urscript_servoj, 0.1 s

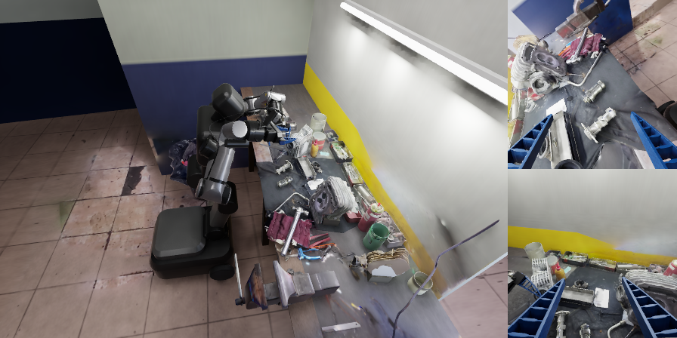R joints 30 -90 -105 -135 76 -71 127, 325 -274 385, 92 24 -31, 26 -97 0, 75. L joints -66 45 -23 -109 -75 -71 -39, 331 -71 187, -6 -87 -49, -87 29 -41, 101. Camera 36 -1163 1060, 10 71 -70, 99 -14 0
servoj([0.5226, -1.5677, -1.8281, -2.3636, 1.3219, -1.2372, 2.2084]) # right
rq_move(66) # right
servoj([-1.1461, 0.7851, -0.3962, -1.9100, -1.3017, -1.2440, -0.6741]) # left
rq_move(0) # left

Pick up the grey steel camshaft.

rq_move(65) # right
servoj([-1.3610, 0.7446, -0.6065, -1.8747, -1.3440, -1.2476, -0.6218]) # left
